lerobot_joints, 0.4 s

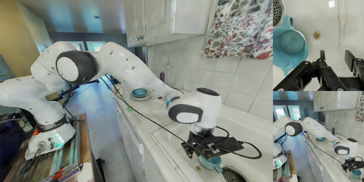R joints -40 60 -1 -69 1 133 -110, 576 -498 108, 4 -2 -100, -93 36 -4, 40. Camera 214 -600 585, 46 80 -38, 85 -52 -7
{"j1.pos": -40.1, "j2.pos": 60.3, "j3.pos": -1.0, "j4.pos": -69.3, "j5.pos": 1.0, "j6.pos": 132.5, "j7.pos": -109.5, "grip.pos": 45}

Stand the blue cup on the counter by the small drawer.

{"j1.pos": -40.1, "j2.pos": 60.7, "j3.pos": 0.1, "j4.pos": -69.1, "j5.pos": 3.0, "j6.pos": 140.1, "j7.pos": -105.4, "grip.pos": 46}
